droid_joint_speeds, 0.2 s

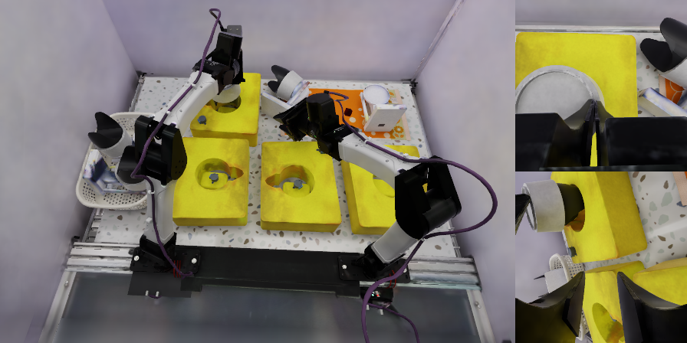R joints 31 94 64 1 0 72, 401 -25 172, 74 44 -51, -27 -51 -82, 36. L joints -21 122 116 -29 -16 -13, 562 130 201, 82 -2 -57, -1 -100 3, 3. Camera -165 18 893, 47 3 -88, 4 -100 -1

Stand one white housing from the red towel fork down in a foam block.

[0.00, 0.00, 0.00, 0.00, 0.00, 0.00, 0.59, 0.00, 0.02, -0.05, 0.05, 0.00, 0.01, 1.00]
